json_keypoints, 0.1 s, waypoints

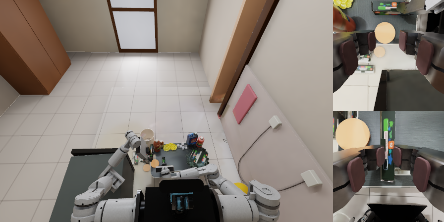R 449 44 61, 41 0 -91, 1 -100 1, 27. L 491 180 197, 1 -28 -96, -100 -3 -1, 57. Camera -86 66 1549, 65 -3 -76, -3 -100 2
{"right": {"points": [399.6, 44.4, 170.4, 448.6, 67.5, 60.7, 448.9, 20.7, 61.0]}, "left": {"points": [489.1, 213.4, 312.8, 452.2, 179.3, 197.1, 529.6, 181.2, 197.8]}}

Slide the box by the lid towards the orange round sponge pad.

{"right": {"points": [397.1, 43.9, 171.0, 444.6, 69.2, 60.9, 444.9, 19.3, 60.9]}, "left": {"points": [488.0, 211.8, 310.7, 450.9, 177.6, 195.3, 527.1, 179.4, 195.5]}}
